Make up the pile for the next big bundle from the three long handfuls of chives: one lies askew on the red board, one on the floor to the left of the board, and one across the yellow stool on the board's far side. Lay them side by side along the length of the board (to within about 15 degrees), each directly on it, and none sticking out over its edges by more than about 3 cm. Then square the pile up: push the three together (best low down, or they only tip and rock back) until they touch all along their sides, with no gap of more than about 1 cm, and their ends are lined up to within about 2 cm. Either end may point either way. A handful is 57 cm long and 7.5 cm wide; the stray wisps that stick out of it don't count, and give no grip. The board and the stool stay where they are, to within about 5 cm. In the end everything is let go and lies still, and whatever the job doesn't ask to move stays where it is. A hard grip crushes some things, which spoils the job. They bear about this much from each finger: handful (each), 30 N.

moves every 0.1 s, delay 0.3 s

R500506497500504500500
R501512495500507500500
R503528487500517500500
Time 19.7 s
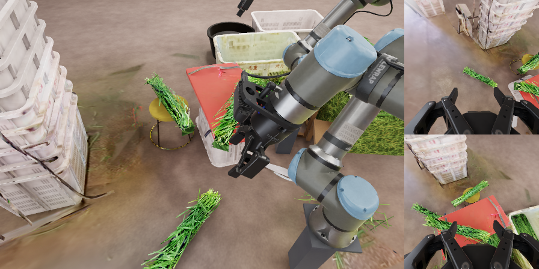C546 R539620551452587507513500599088 L514619339452587506510499600088

R504540483500524500500
R505556474500533500500
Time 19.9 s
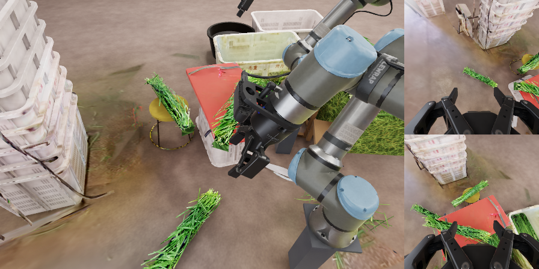C546 R539622550452587509518500598088 L514619339452587506510499600088

R505563472501537500500
R506568469501541501500
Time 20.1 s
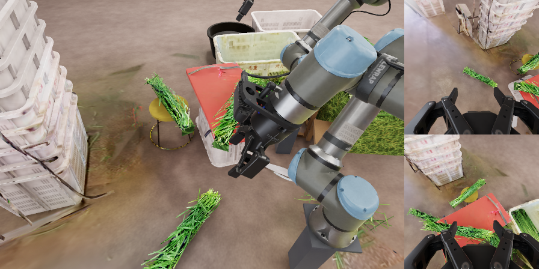C546 R540629547454587515532500595088 L514619339452587506510499600088

R506568469501541501500
R507568469500541500500
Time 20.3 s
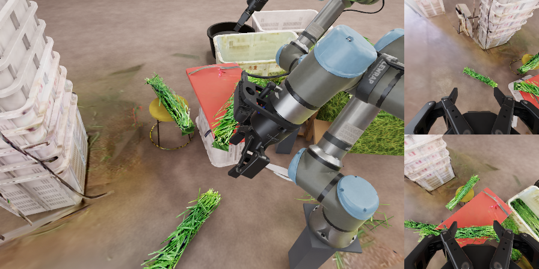C546 R540637544457587523547500588088 L514619339452587506510499600088

R507568469500541500500
R507569469501541500500
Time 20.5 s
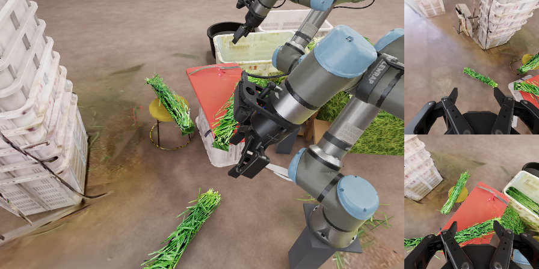C546 R541649538464587534568500573088 L514619339452587506510499600088

R507569468501541500500
R507569468501541500500
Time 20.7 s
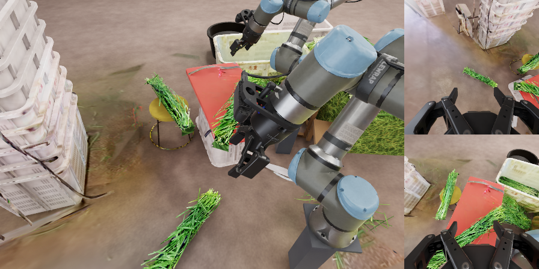C546 R543665531477587543588500547088 L514619339452587506510499600088

R507568468500541500500
R506561472500537500500
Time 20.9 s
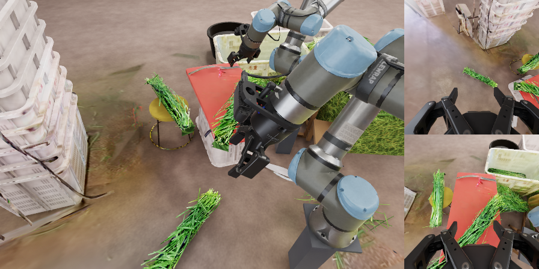C546 R544678525489587549597500522088 L514619339452587506510499600088

R505553475500532500500
R503536482500522500500
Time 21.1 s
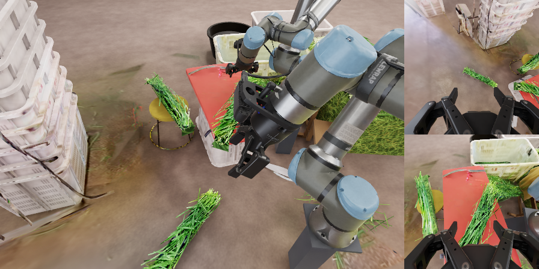C546 R545687520499587550600500503088 L514619339452587506510499600088

R502525488500515500500
R501510495500506500500
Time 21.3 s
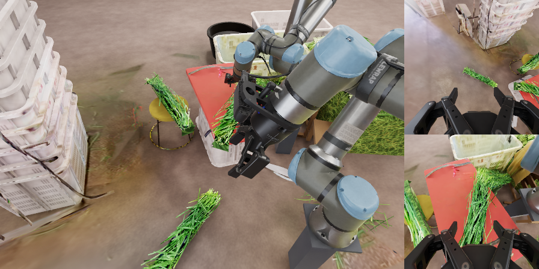C546 R546698515511587549598500479088 L514619339452587506510499600088

R500504498
hold
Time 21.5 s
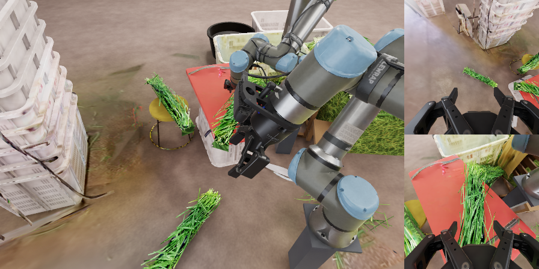C546 R547706512518587547593500465088 L514619339452587506510499600088

hold
hold
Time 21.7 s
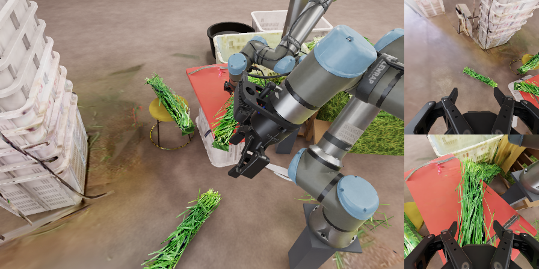C546 R547707511519586546593500462088 L514619339452587506510499600088

R499502499497500502500
R498506498493500503500
R497513495484500507500
R496519494477500509500
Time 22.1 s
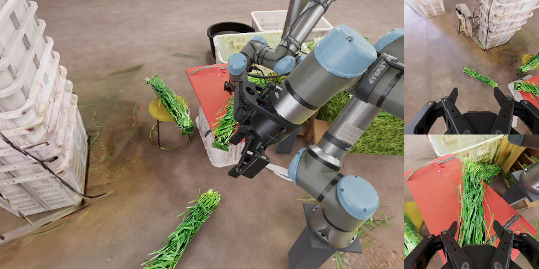C546 R547707511518587546593500463088 L514619339452587506510499600088

R497520494475500510500
R497519495477500509500
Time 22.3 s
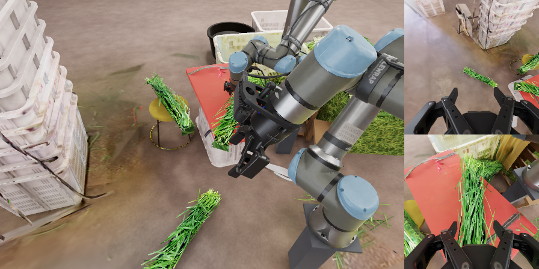C546 R546709510515591539593500463088 L514619339452587506510499600088

R498522496482500507500
R499526498486500505500
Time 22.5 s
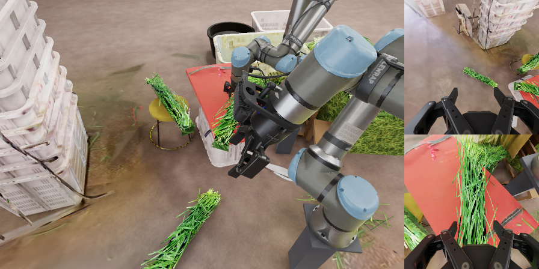C546 R545712509510596527593501463088 L514619339452587506510499600088

R501525499491500503500
R501521500493500502500
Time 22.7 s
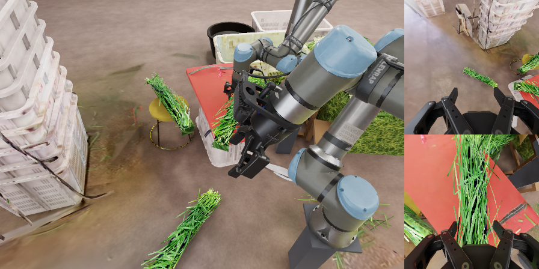C546 R545715508505599513593501463088 L514619339452587506510499600088

R501513500496500501500
R501508501
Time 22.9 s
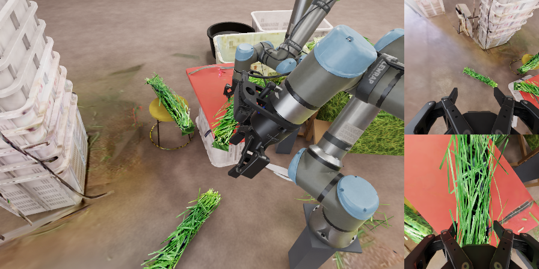C546 R544721508501600504593501463088 L514619339452587506510499600088

R501503500500500500485
R501502500500500500485
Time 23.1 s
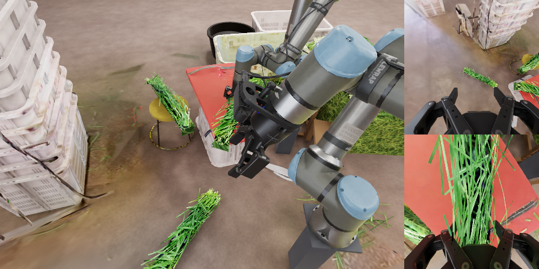C546 R544724508500600500593500463088 L514619339452587506510499600088

R500501500500500500486
R500501501
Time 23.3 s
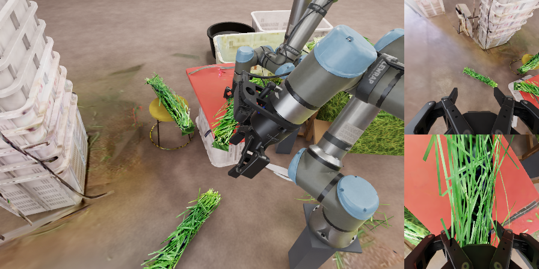C546 R544724508500600500593500463087 L514619339452587506510499600088

hold
hold
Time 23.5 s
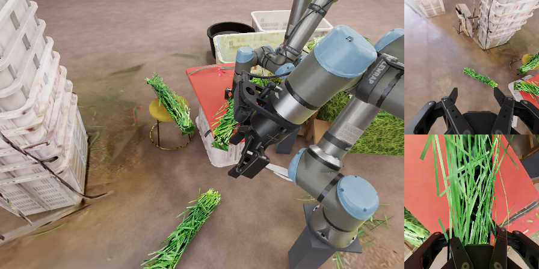C546 R544725508500600500593500463074 L514619339452587506510499600088

R501495501
R501490501
R504481510500495500500
R507478519500490500500
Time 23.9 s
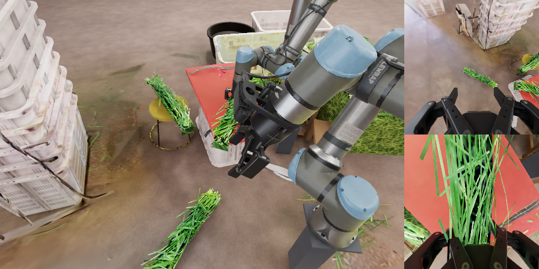C546 R545725508500600500593500463074 L514619339452587506510499600088

R516485540500480500500
R522495554500474500500
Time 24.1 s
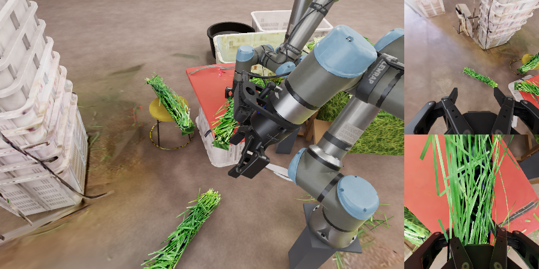C546 R545722509500600500593500464074 L514619339452587506510499600088

R527502565500470500500
R526502564499470500500
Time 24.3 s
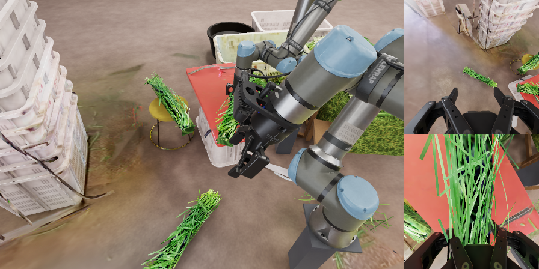C546 R547718514500600500597500474074 L514619339452587506510499600088

R524502556500473500500
R521502548500476500500
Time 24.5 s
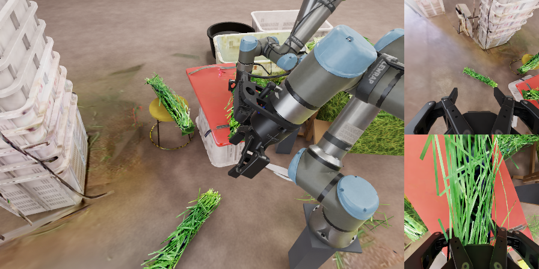C546 R551718523500600501599500488074 L514619339452587506510499600088

R514501531500484500500
R509501522500490500500
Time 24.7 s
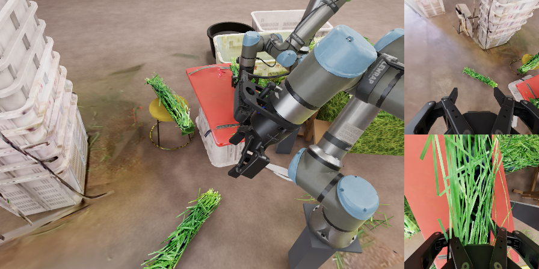C546 R557718538500600500599500512074 L514619339452587506510499600088

R504500508500496500500
R502500504
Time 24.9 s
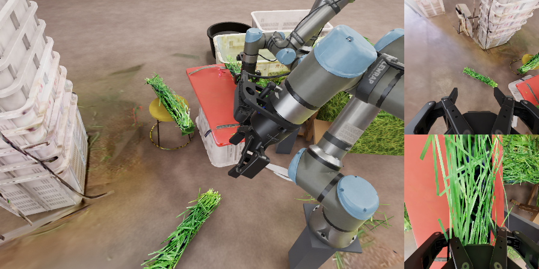C546 R560719545500600500597500524074 L514619339452587506510499600088

hold
hold
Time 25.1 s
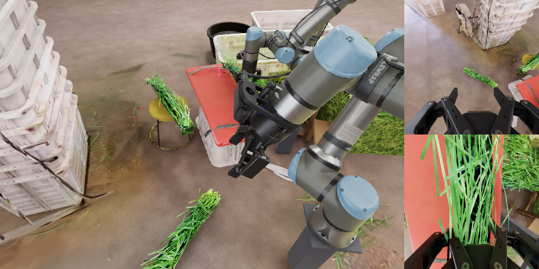C546 R561719546500600500596500527074 L514619339452587506510499600088

hold
R501506500 L499505501500502500500
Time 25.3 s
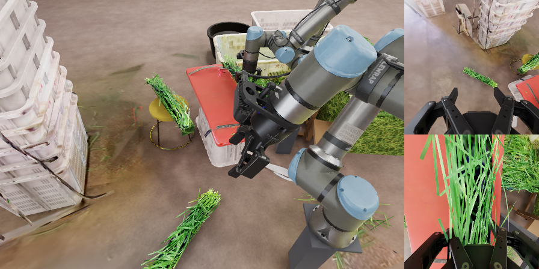C546 R561719547500600500596500528074 L514619339452587506510499600088

R501511500 L498511502500503500500
R501515500 L495523504500507500500
R500514500 L493531506500510500500
R500510500 L489545509500515500500
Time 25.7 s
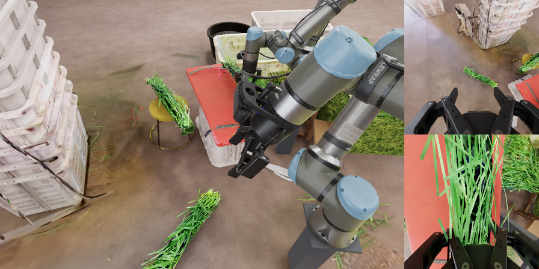C546 R561720547500600500596500528074 L514621339452587506512499599088

R500506500 L487553511500518500500
R500503500500500500515 L486561512500520500500
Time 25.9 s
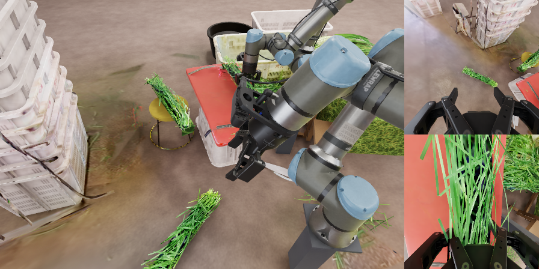C546 R561723547500600500596500528074 L512626340452587509517499598088

R500502500500500500515 L486562513500521500500
R500500500500500500514 L486563513501521500500
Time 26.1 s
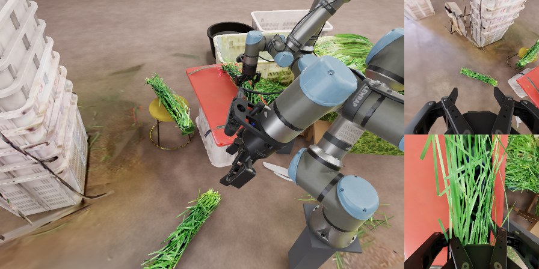C546 R561724547500600500596500528074 L510636342453587514528499596088

L485563513501521500500
R500493500 L486563513500520500500
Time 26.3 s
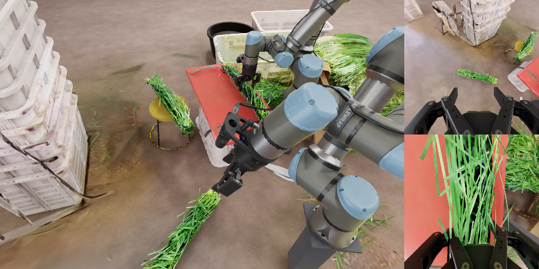C546 R561725547500600500596500528087 L508647344455587520540499592088

R500487500 L486563513500520500500
R498469500 L486563513500521500500
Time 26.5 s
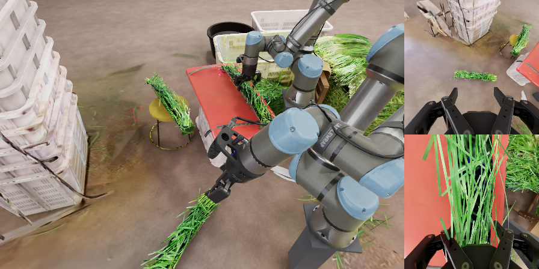C546 R561725547500600500596500528088 L506656346458587525549499587088

R497457500 L486563513501521500500
R478449504502499501500 L486563513500521500500
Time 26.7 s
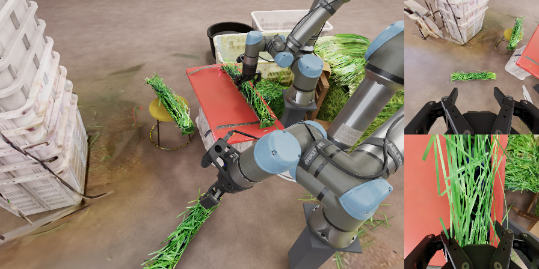C546 R561723547500600500596500528088 L503667348461587530560499580088

R461451508504498502500 L487563513500520500500
R440469512506497503500 L487564513500521500500
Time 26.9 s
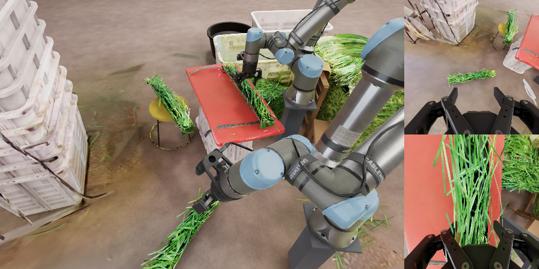C546 R561715547500600500596500528088 L500682351467587536573499569088

R433485514507496503500 L487564513501521500500
R427499515508496503500 L486563513501521500500
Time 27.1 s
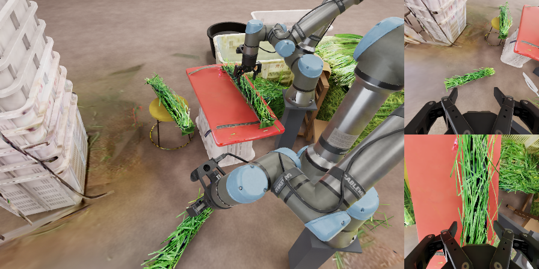C546 R554706548499600503596500529088 L497693353472587540581499559088

R426499515508496503500 L486562512500520501500
R426501515507496503500 L486563512500520501500
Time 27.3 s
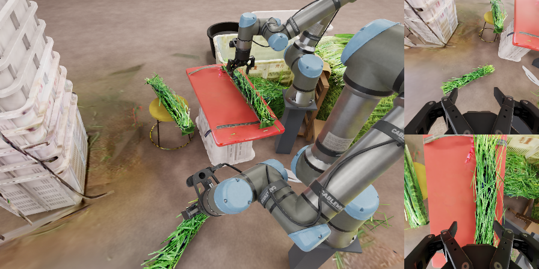C546 R543703551497600507595501531088 L495705355478587544588499547088

R426501515507496503500 L486563512500521500500
R427500515508496503500 L486563512500521500500
